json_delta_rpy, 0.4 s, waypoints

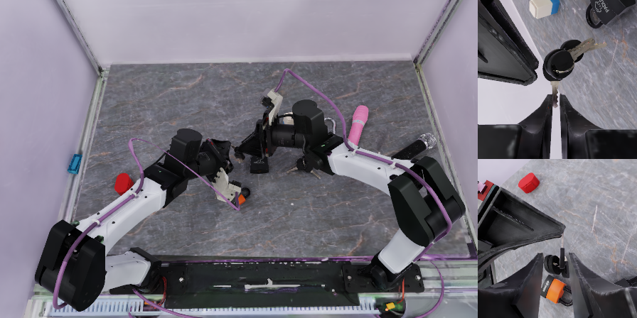R 314 49 177, 28 93 -25, 82 -36 -45, 26. L 316 92 159, 47 -69 -54, -29 46 -84, 6. Camera -160 37 979, 47 3 -88, 0 -100 -3

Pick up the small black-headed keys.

{"right": {"position": {"x": 6.3, "y": 8.2, "z": -7.9}, "rotation": {"roll": -0.7, "pitch": 0.7, "yaw": -0.9}, "grip": 0.15}, "left": {"position": {"x": -0.2, "y": 0.1, "z": -0.4}, "rotation": {"roll": 0.1, "pitch": 0.1, "yaw": 0.0}, "grip": 0.00}}
